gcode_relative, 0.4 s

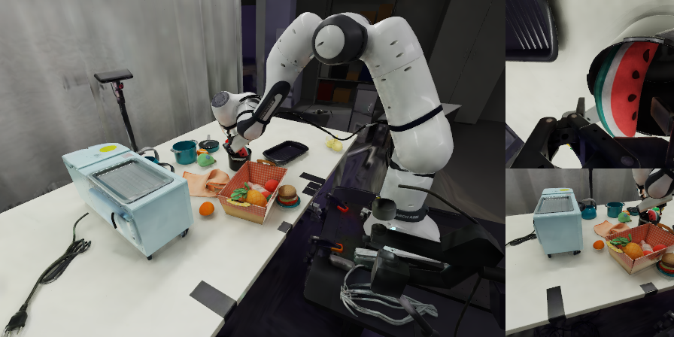R 640 -219 87, 7 -56 -83, 52 73 -44, 75. Camera 163 689 598, 36 -78 -52, -91 -42 0

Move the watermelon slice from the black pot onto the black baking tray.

G91 G1 X1.6 Y-0.1 Z-0.6 A0.1 B-0.2 C0.0 S70.4
